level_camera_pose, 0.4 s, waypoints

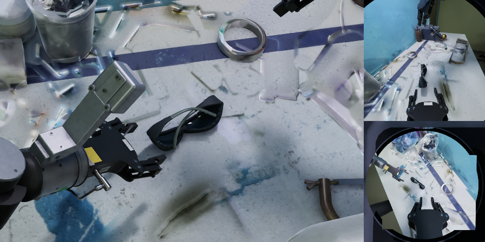R 205 506 504, -49 87 -4, 31 21 93, 29. L 26 670 356, 62 58 52, 63 2 -78, 58. Camera 754, 11 85 51, 99 -12 0
R551627376451587496531521593029 L506667339562558552563502422058

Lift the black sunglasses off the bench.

R551627376451587497532521593029 L508675343568553551560500420058
